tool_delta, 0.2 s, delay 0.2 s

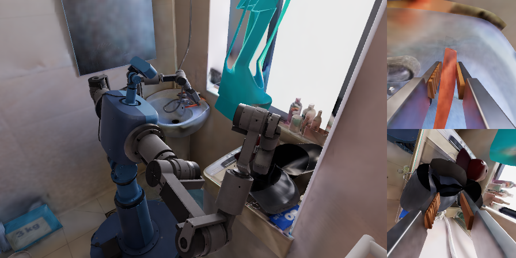R 248 550 616, 20 83 52, 38 -55 74, 27. L 28 820 1533, 40 88 24, 48 2 -88, 18. Camera 1640, 0 56 83, 100 0 0

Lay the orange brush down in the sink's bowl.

R500500500500500500499 L501499496500500500482
